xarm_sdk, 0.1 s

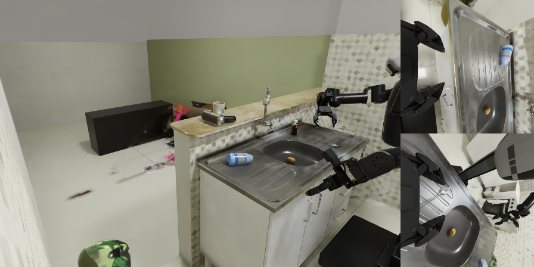R 422 -96 804, -50 55 -67, 74 67 0, 92. L 197 539 689, 66 -7 -75, -11 -99 -1, 92. Camera -187 1546 1346, 72 -60 -36, -64 -77 0
right.set_servo_cartesian([421.9, -95.5, 804.3, 180.0, -47.7, 132.4])
right.set_gripper_position(850)
left.set_servo_cartesian([197.1, 539.2, 689.3, -179.5, -41.4, -6.6])
left.set_gripper_position(850)

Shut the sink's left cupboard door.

right.set_servo_cartesian([421.8, -95.2, 804.2, 179.9, -47.8, 132.4])
right.set_gripper_position(848)
left.set_servo_cartesian([194.1, 539.6, 688.2, -179.5, -41.0, -6.7])
left.set_gripper_position(849)
